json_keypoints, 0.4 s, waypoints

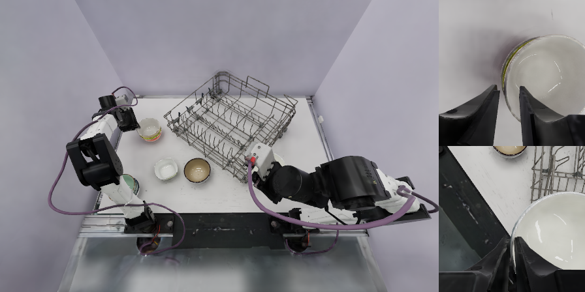R 65 -97 352, 46 57 -69, 82 -57 8, 4. L 447 430 109, 62 1 -78, 22 -96 17, 21. Camera -111 10 853, 51 0 -86, 0 -100 0
{"right": {"points": [9.7, -164.5, 434.5, 54.9, -89.9, 351.2, 74.2, -103.3, 353.0]}, "left": {"points": [371.8, 428.9, 202.8, 451.2, 409.7, 112.5, 442.0, 449.3, 105.4]}}

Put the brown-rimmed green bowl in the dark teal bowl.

{"right": {"points": [9.7, -164.3, 434.6, 56.3, -90.8, 351.3, 72.7, -102.2, 352.8]}, "left": {"points": [355.9, 435.6, 240.9, 436.2, 419.0, 150.8, 426.1, 458.3, 144.0]}}
